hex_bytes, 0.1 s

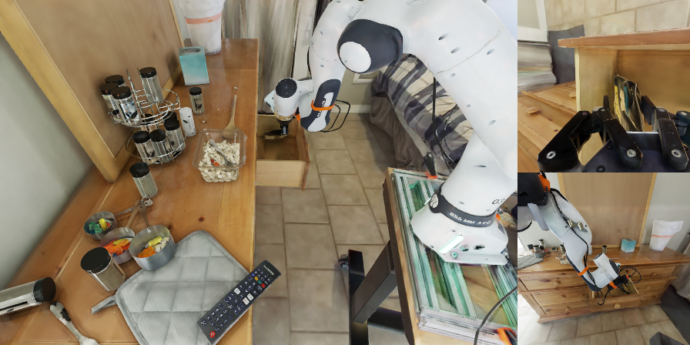R 115 642 989, 8 81 58, -2 58 -81, 48. Camera 507, 0 69 73, 100 0 0

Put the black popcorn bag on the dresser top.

80180280680080080075F
